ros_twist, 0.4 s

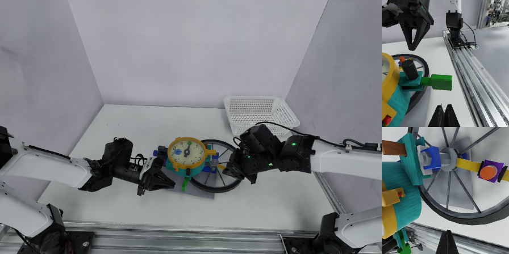R 193 -114 149, 30 53 -79, -26 -75 -60, 0. L 137 68 149, -14 -96 -25, -98 17 -7, 0. Camera -174 11 666, 75 0 -66, 2 -100 2

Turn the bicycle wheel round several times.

right_twist: {linear: {x: -0.019, y: -0.021, z: -0.047}, angular: {x: 0.10, y: 0.06, z: -0.12}}
right_gripper: {position: 0.000}
left_twist: {linear: {x: 0.000, y: 0.000, z: 0.000}, angular: {x: 0.00, y: 0.00, z: 0.00}}
left_gripper: {position: 0.000}
